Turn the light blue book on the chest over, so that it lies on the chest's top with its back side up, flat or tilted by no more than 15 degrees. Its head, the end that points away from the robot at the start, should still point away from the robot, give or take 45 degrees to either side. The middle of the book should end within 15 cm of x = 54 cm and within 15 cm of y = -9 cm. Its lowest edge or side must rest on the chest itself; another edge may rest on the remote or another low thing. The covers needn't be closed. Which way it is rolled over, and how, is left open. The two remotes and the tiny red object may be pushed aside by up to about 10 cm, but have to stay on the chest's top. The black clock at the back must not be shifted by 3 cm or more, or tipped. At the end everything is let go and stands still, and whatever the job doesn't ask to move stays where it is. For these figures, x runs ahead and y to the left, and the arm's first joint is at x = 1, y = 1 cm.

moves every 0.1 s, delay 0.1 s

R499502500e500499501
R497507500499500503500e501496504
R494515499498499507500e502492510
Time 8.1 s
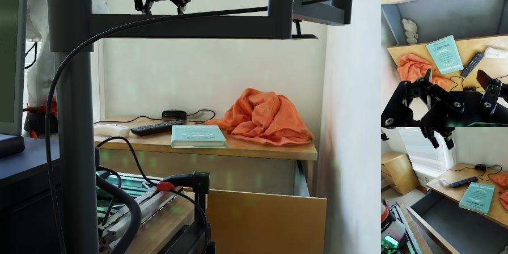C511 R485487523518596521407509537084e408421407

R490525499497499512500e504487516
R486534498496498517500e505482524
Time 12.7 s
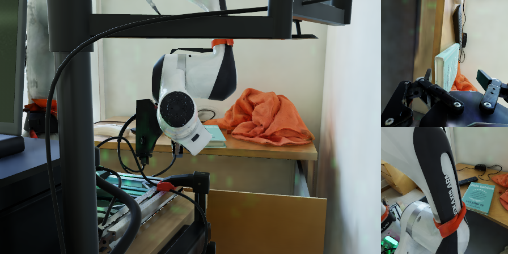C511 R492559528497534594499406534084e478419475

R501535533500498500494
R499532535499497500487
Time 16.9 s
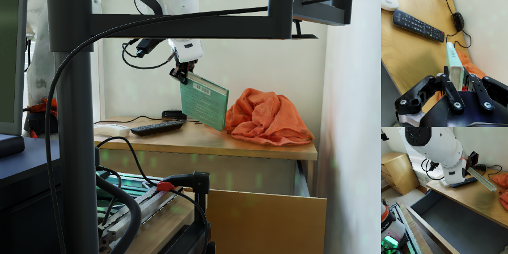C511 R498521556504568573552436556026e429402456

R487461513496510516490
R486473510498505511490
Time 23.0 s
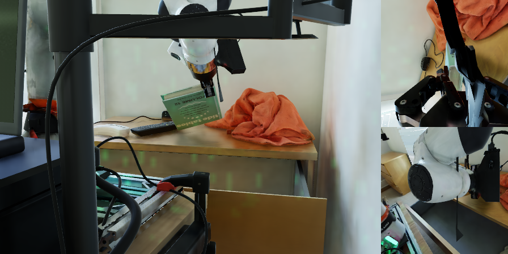C511 R514533546513549586519584449026e444404465

R496538483512508514490
R494537484513508515490
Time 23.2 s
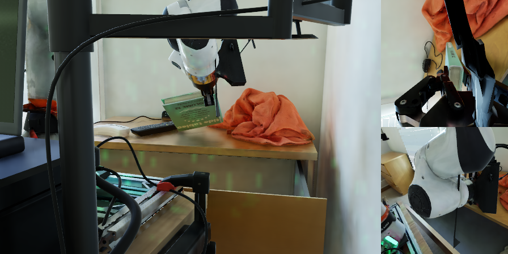C511 R515536544513546588514587452026e449405466

R494537484512508514490
R493535487510507513490
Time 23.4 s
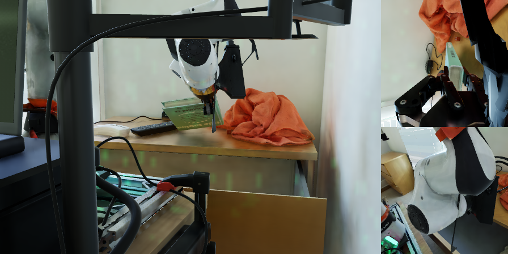C511 R515541540514540590506591459026e457407467

R492532491509506512490
R491529494507504510514
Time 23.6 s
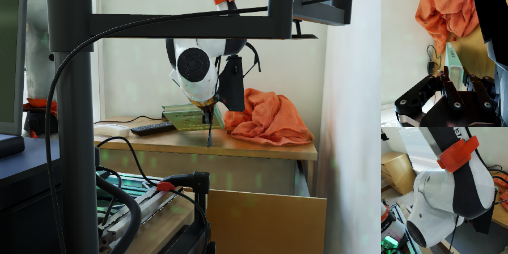C511 R515545538515537592501593463026e463409467

R491528497504502507510
R492532497503501506512
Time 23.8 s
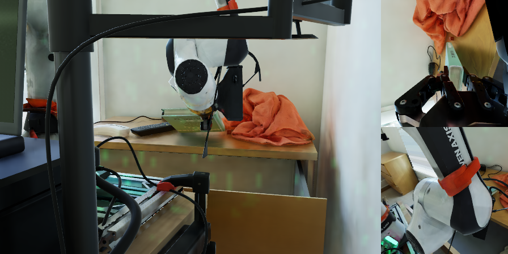C511 R515547537516534593498594466032e468411467

R491539495500500505505
R489545495500500504505
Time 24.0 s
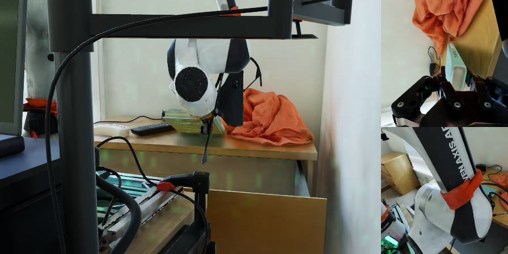C511 R516549536516533593498594467037e470413468

R488547495499500504500
R487541497499499504500
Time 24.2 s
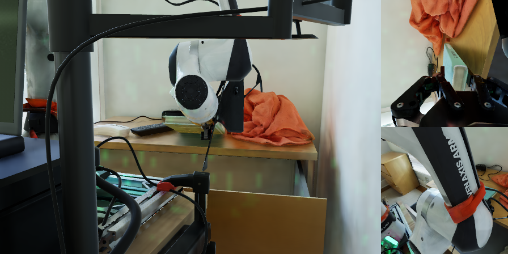C511 R516553535517533593498594467040e475415468

R487538499499499505500
R487534500499499505500
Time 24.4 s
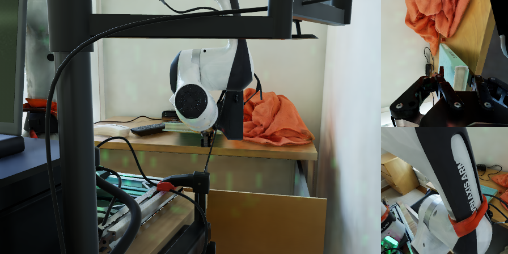C511 R516558534517533593498594467041e480419469

R487530501499499504500
R486528501499499504500
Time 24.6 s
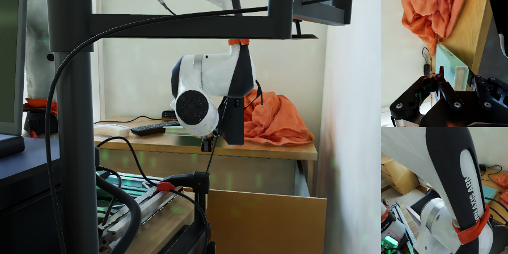C511 R516560534517533593498594467041e482421470

R485526501499499504505
R484525501499500505505
